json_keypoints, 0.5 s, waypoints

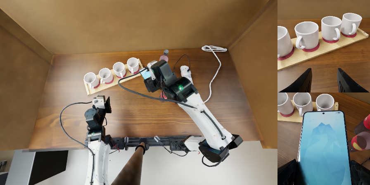R 340 -23 310, 56 29 -78, 48 -88 2, 70. L 275 264 167, 93 -6 -36, -5 -100 4, 32. Camera 56 25 879, 34 4 -94, 1 -100 -4
{"right": {"points": [273.1, -57.7, 403.0, 318.1, 16.5, 308.7, 361.7, -62.6, 310.4]}, "left": {"points": [163.8, 270.7, 209.8, 274.2, 237.5, 167.5, 276.8, 289.7, 165.5]}}

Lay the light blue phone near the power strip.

{"right": {"points": [253.5, -122.0, 462.7, 322.6, -63.6, 380.2, 343.2, -107.4, 380.6]}, "left": {"points": [176.8, 280.0, 213.5, 284.2, 244.9, 165.5, 288.2, 296.7, 164.7]}}
